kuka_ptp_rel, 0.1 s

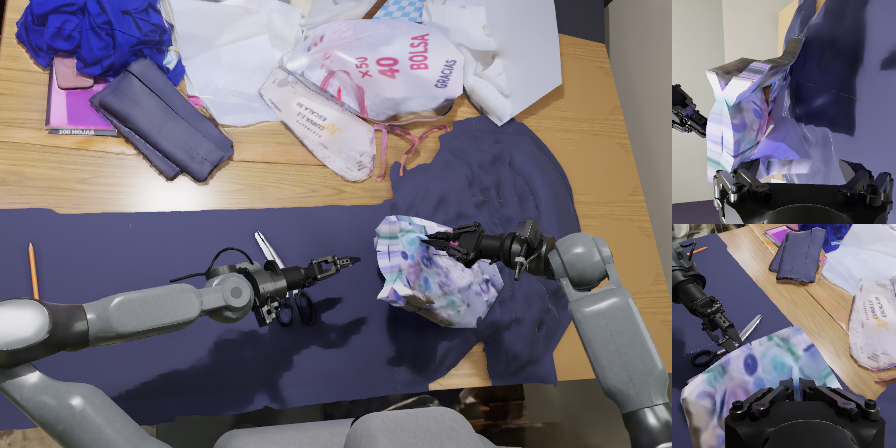R joints -52 -39 16 105 87 -18 -59, 429 -282 242, 32 58 -74, 87 -49 0, 9. L joints 150 45 -99 -121 13 3 -3, 399 -140 137, 24 -94 -24, -5 23 -97, 89. Camera 144 204 1222, 30 -27 -92, -7 -96 26

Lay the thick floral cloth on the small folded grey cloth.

R: PTP_REL {A1 0.00, A2 -0.05, A3 0.00, A4 0.00, A5 0.02, A6 0.00, A7 0.00}
R: GRIP(0.0)
